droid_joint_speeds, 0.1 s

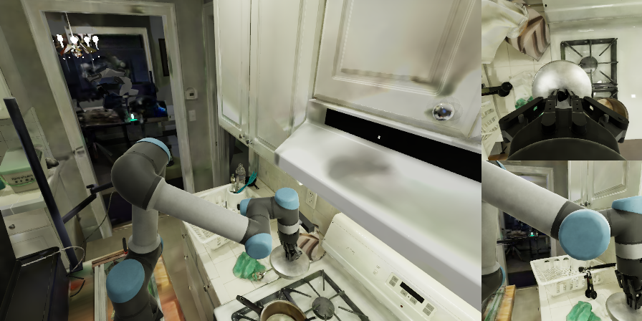R joints -228 -79 105 -124 -86 -26, 490 -321 176, 14 -6 -99, -38 -93 0, 19. Camera -112 -642 917, 64 62 -45, 70 -72 0

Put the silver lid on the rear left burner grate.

[-0.21, 0.54, -0.60, 0.17, 0.00, -0.31, 1.00]
